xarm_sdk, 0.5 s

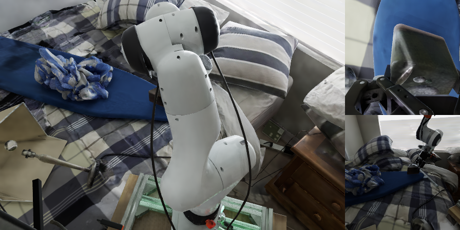R 489 255 133, 12 48 -87, -98 19 -3, 78. Camera -264 14 1067, 56 17 -81, 27 -96 -1
arm.set_servo_cartesian([488.9, 254.8, 132.9, -178.0, 29.6, -99.8])
arm.set_gripper_position(758)

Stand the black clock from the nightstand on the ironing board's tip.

arm.set_servo_cartesian([491.4, 254.7, 118.7, -178.0, 29.6, -99.7])
arm.set_gripper_position(360)
